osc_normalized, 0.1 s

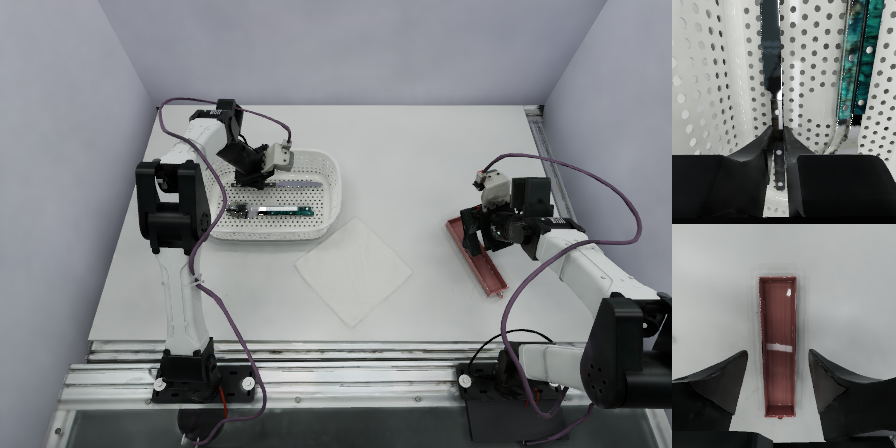R 298 -286 71, 56 20 -80, 35 -94 1, 67. L 479 227 34, 8 -50 -86, -100 -1 -9, 12. Camera -114 43 856, 50 -1 -87, -1 -100 0

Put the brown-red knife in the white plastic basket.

[0.000, 0.000, 0.000, 0.000, 0.000, 0.000, -0.62, 0.000, 0.000, -0.004, 0.002, 0.003, 0.000, 1.00]
